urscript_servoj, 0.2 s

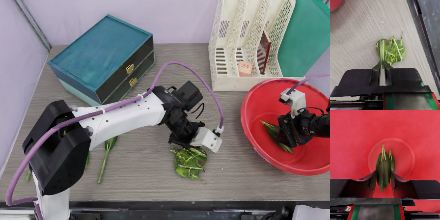R joints -25 81 48 -40 -29 -55, 267 -366 76, 44 34 -83, 57 -82 -3, 42. L joints -50 117 87 -45 31 66, 232 -61 64, -26 -51 -82, -87 49 -2, 7. Camera -7 4 707, 50 2 -86, 1 -100 -2
servoj([-0.4449, 1.4184, 0.8434, -0.7032, -0.5145, -0.9657]) # right
rq_move(131) # right
servoj([-0.8670, 2.0493, 1.5267, -0.7914, 0.5475, 1.1464]) # left
rq_move(235) # left

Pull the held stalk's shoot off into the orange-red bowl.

servoj([-0.4493, 1.4553, 0.8175, -0.6309, -0.5030, -0.9736]) # right
rq_move(150) # right
servoj([-0.8756, 2.0733, 1.4922, -0.7705, 0.5545, 1.1442]) # left
rq_move(248) # left
